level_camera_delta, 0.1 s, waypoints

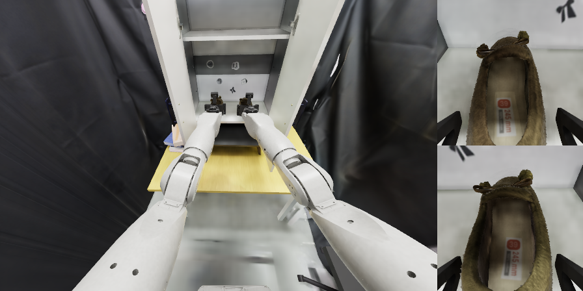R 171 463 841, 6 33 94, 100 1 -7, 86. L -32 455 852, 5 30 95, 100 -1 -5, 87. Camera 850, -2 69 73, 100 3 0

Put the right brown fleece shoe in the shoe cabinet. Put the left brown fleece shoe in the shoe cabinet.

R499507499498500500504 L499510498497500500503
